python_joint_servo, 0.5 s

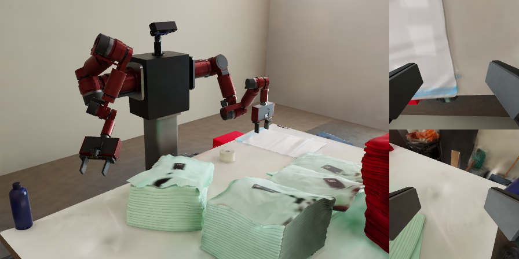R joints 27 92 60 120 18 -42 32, 386 -614 212, 52 -66 -55, -79 -61 -2, 78. L joints -115 -89 105 -115 -11 139 -22, 376 444 127, -1 1 -100, 2 -100 -1, 78. Camera 1621 -1190 858, -70 63 -34, 67 75 0
right.servo_j([0.474, 1.599, 1.042, 2.090, 0.313, -0.737, 0.563])
right.gripper.move(0.078)
left.servo_j([-2.000, -1.545, 1.837, -2.014, -0.189, 2.427, -0.390])
left.gripper.move(0.078)

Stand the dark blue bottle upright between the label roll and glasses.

right.servo_j([0.105, 1.326, 0.914, 1.986, 0.547, -0.795, 0.777])
